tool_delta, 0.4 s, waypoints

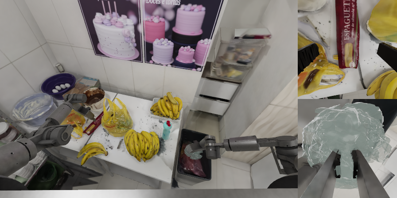R 342 1065 420, -5 99 15, 98 1 22, 12. L -481 957 652, 10 98 18, 87 1 -50, 96. Base. Camera 1087, 0 75 66, 100 0 0

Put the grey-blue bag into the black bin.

R509595557499505500489 L500500500500500500499 B500501501
